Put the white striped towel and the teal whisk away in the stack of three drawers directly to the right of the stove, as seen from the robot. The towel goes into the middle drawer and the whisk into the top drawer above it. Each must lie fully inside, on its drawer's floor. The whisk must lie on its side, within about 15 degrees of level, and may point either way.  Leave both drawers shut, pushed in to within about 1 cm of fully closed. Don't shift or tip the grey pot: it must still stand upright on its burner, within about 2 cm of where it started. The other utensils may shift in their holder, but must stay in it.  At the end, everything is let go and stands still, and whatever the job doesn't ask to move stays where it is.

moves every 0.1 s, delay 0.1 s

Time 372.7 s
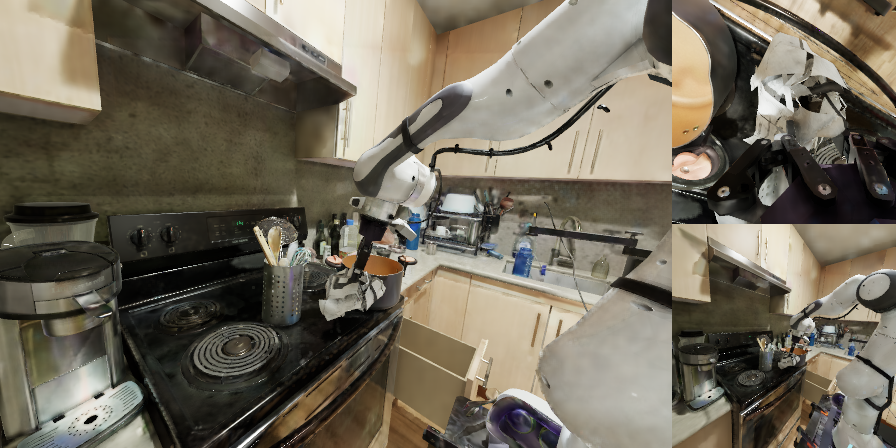C509 R518562407476597506484502401044e583460303

R510499487498498501490
R508501489498498501490
R508500491498498501490
R506498492
R504496494
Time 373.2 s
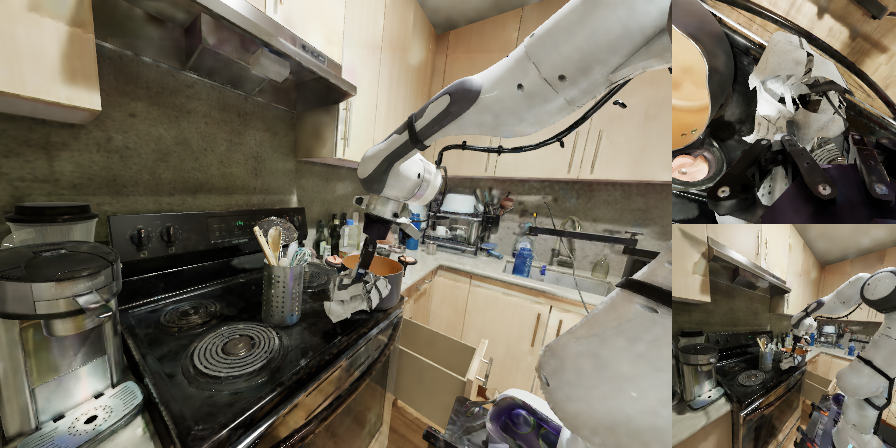C509 R520561405477597505485501401044e584460300

R501496496
R500498498
hold
hold
hold
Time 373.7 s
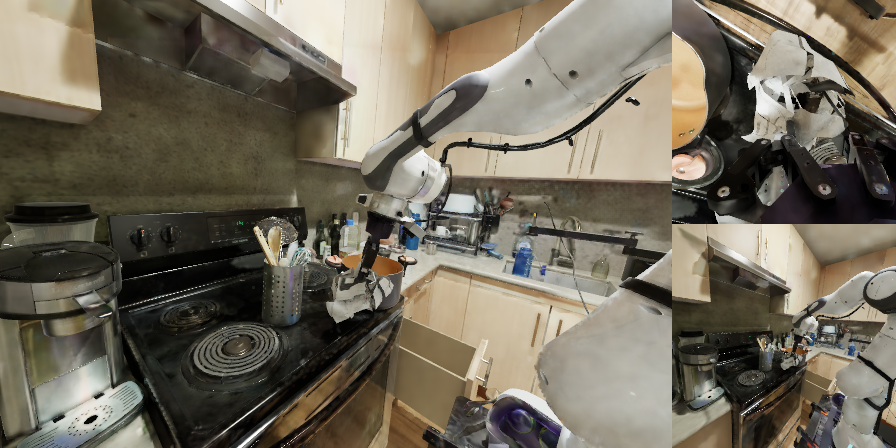C509 R521560403476597504486501401044e585460298

hold
hold
hold
hold
hold
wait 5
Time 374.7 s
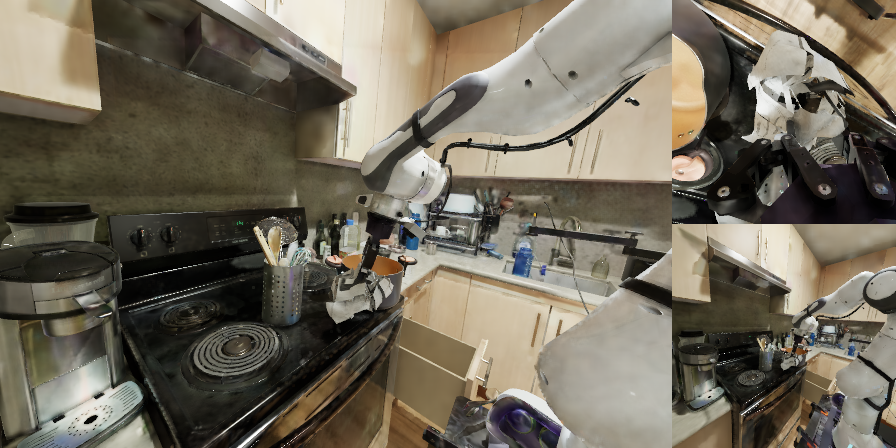C509 R521560403476597504486500401044e585460298

R499499502
R499499502
R499499502
R499499502
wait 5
R512495493
R525491486499501500490
R537486479
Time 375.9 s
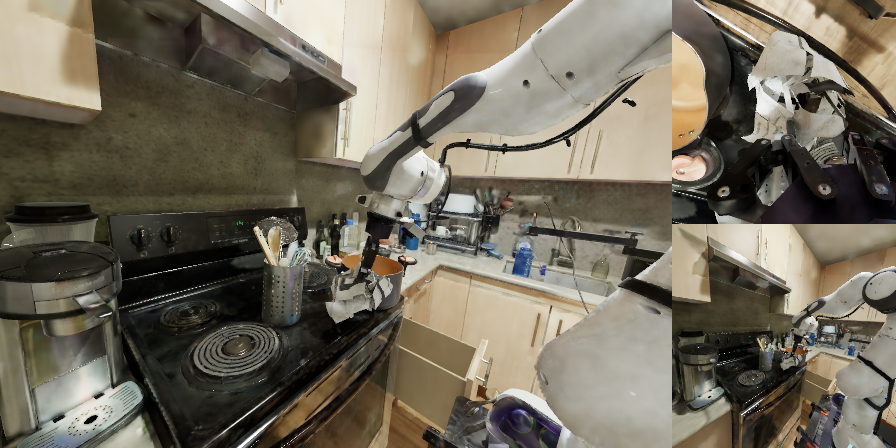C509 R522560404475597504485500401044e585461297

R535487477
R538485471499501499490
R540485467
R544485465499501499490
R538488470
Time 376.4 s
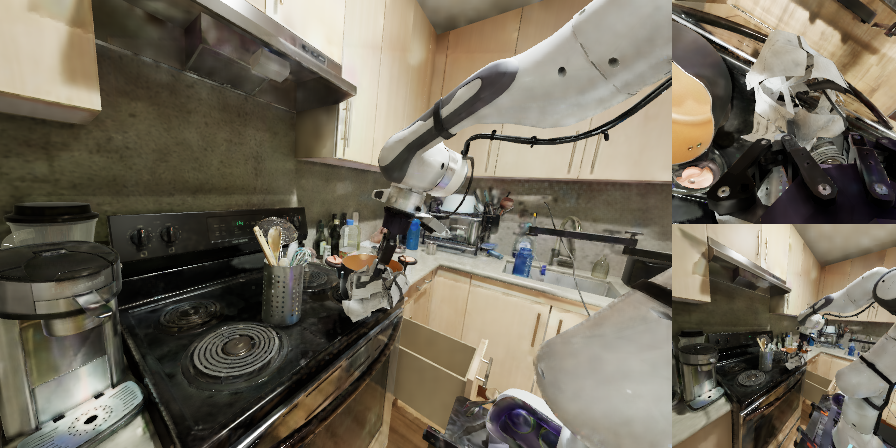C509 R532556399475597503483498401044e588462289

R540489471500501499490
R543489470
R548489468499501498490
R552489470499502497490
R554490473498502497490
